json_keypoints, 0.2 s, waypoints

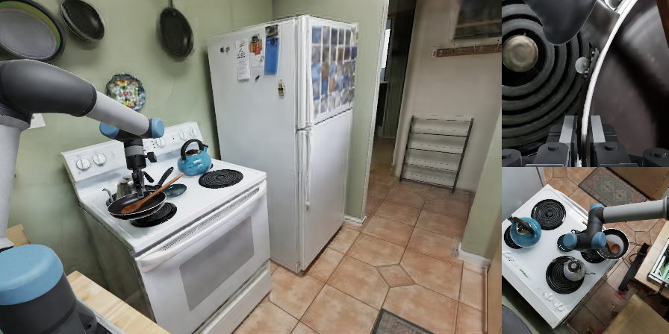R 306 -447 107, -39 35 -85, -65 55 52, 6. Camera -584 60 550, 51 -77 -37, -85 -53 -7
{"arm": {"points": [352.9, -488.5, 209.1, 314.2, -454.2, 100.0, 297.2, -439.6, 113.8]}}

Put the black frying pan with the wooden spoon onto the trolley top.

{"arm": {"points": [342.9, -432.2, 253.4, 307.4, -391.4, 145.8, 295.8, -378.5, 156.4]}}
